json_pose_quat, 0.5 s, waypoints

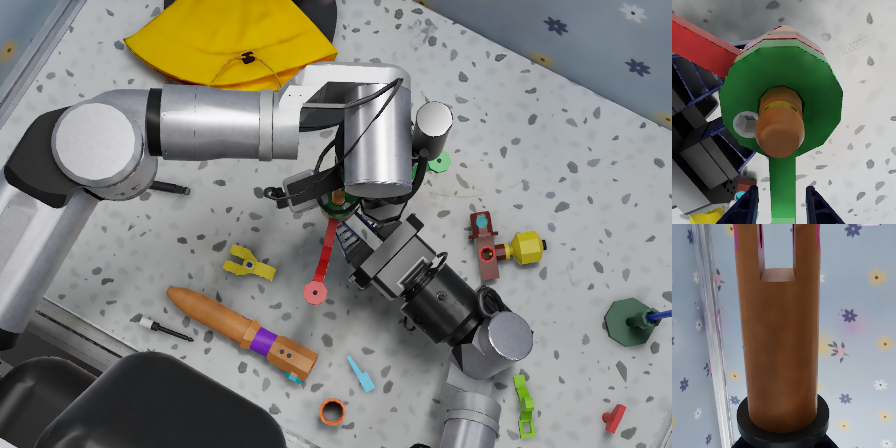R 401 18 172, 26 96 0, -96 26 0, 22. L 434 -23 225, 0 2 -100, 70 71 1, 26. Camera 191 -101 1317, 16 9 -98, 48 -87 0
{"right": {"position": [0.401, 0.018, 0.172], "rotation": [0.562, -0.428, 0.562, 0.431], "gripper": 0.022}, "left": {"position": [0.434, -0.023, 0.225], "rotation": [0.004, -0.379, -0.925, -0.007], "gripper": 0.026}}

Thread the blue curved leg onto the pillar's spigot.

{"right": {"position": [0.401, 0.018, 0.173], "rotation": [0.562, -0.428, 0.562, 0.430], "gripper": 0.000}, "left": {"position": [0.445, 0.021, 0.270], "rotation": [0.014, -0.422, -0.904, 0.064], "gripper": 0.038}}
